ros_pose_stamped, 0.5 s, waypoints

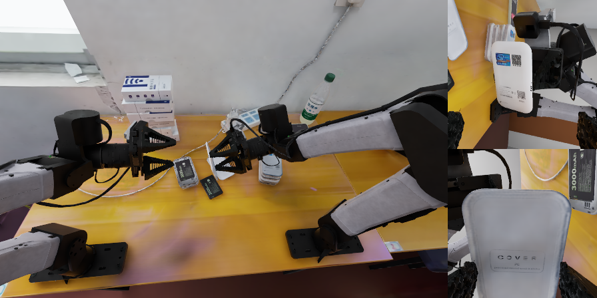R 199 -25 134, -16 96 -25, -5 -26 -96, 63. L 202 95 168, 18 -96 -23, 7 -22 97, 85. Camera -90 2 553, 62 -10 -78, -8 -99 6
right_pose: {position: {x: 0.1991, y: -0.0249, z: 0.1336}, orientation: {x: -0.790, y: -0.027, z: 0.078, w: 0.607}}
right_gripper: {position: 0.0628}
left_pose: {position: {x: 0.2017, y: 0.0950, z: 0.1685}, orientation: {x: 0.780, y: 0.081, z: 0.049, w: 0.619}}
left_gripper: {position: 0.0848}

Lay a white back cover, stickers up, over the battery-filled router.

right_pose: {position: {x: 0.1986, y: -0.0170, z: 0.1785}, orientation: {x: -0.710, y: -0.044, z: 0.060, w: 0.700}}
right_gripper: {position: 0.0605}
left_pose: {position: {x: 0.2056, y: 0.0515, z: 0.1845}, orientation: {x: 0.705, y: 0.060, z: 0.048, w: 0.705}}
left_gripper: {position: 0.0838}
